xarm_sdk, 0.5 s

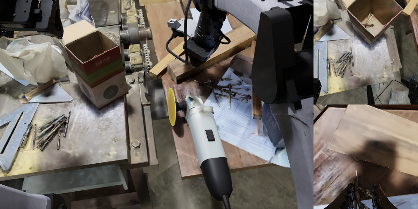R 488 -23 78, 18 15 -97, 84 -53 8, 23. L 278 276 315, 47 0 -88, 1 -100 0, 94. Camera -83 0 567, 63 12 -77, 11 -99 -6
right.set_servo_cartesian([488.2, -22.7, 77.7, 175.4, -12.9, 58.9])
right.set_gripper_position(205)
left.set_servo_cartesian([278.2, 275.7, 315.3, 180.0, -27.8, 0.3])
left.set_gripper_position(850)

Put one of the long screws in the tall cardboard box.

right.set_servo_cartesian([487.8, -25.9, 70.1, 176.5, -12.1, 57.8])
right.set_gripper_position(198)
